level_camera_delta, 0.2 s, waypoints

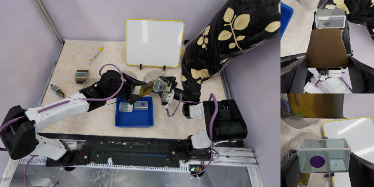R 98 721 456, -89 6 44, 20 -83 53, 74. L 2 658 386, 68 52 52, 23 -82 53, 68. Camera 864, 0 87 49, 100 0 0

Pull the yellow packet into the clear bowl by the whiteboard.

R500500500500500500460 L502499501501500499497
